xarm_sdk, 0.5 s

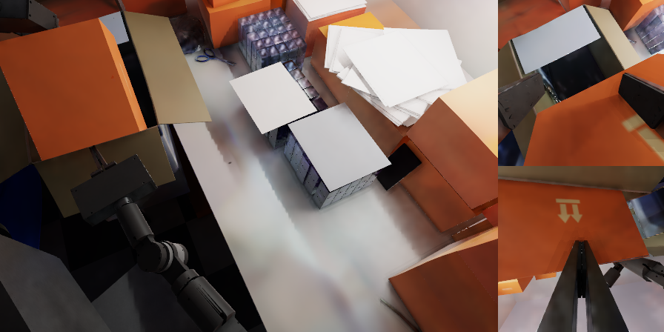R 273 297 304, 17 98 -5, -99 17 0, 0. L 372 605 397, 40 29 -87, 64 -77 4, 85. Camera 266 -227 958, 33 33 -89, 71 -70 0
right.set_servo_cartesian([272.5, 296.7, 303.8, -178.9, 87.0, -98.5])
right.set_gripper_position(0)
left.set_servo_cartesian([371.8, 604.9, 396.6, 177.5, -29.9, 40.8])
left.set_gripper_position(842)

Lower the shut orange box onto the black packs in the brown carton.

right.set_servo_cartesian([271.2, 293.8, 304.5, -181.3, 86.2, -101.0])
left.set_servo_cartesian([371.2, 602.3, 395.4, 178.6, -29.8, 38.6])
left.set_gripper_position(849)
